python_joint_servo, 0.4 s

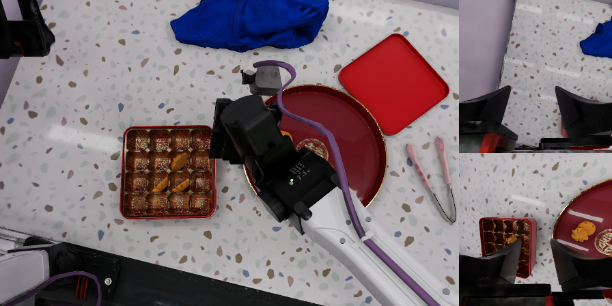R joints 49 103 77 -22 10 35, 311 47 123, 56 39 -73, 27 -92 -28, 60. L joints 18 83 78 -41 4 4, 371 416 219, 68 15 -72, 22 -98 0, 89. Camera 145 19 735, 21 4 -98, 22 -97 1
right.servo_j([0.864, 1.794, 1.351, -0.389, 0.182, 0.619])
right.gripper.move(0.060)
left.servo_j([0.311, 1.454, 1.368, -0.708, 0.066, 0.070])
left.gripper.move(0.089)

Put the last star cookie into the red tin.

right.servo_j([0.761, 1.944, 1.643, -0.871, 0.148, 0.833])
right.gripper.move(0.061)
